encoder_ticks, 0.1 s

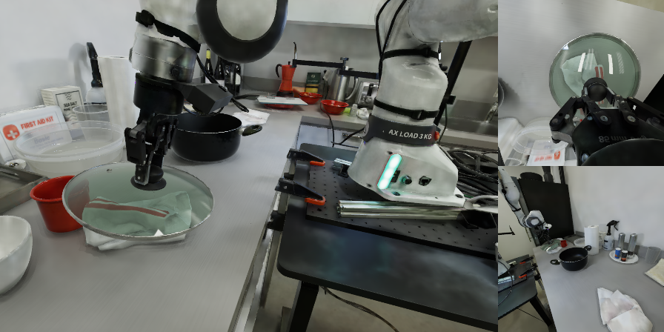R joints 24 14 3 -149 4 175 17, 434 229 133, 16 13 -98, -10 99 11, 46. Camera 181 562 352, 19 -87 -45, -96 -25 7
2319,2209,2084,353,2094,4038,2243,46

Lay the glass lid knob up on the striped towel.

2322,2212,2081,353,2088,4041,2246,6
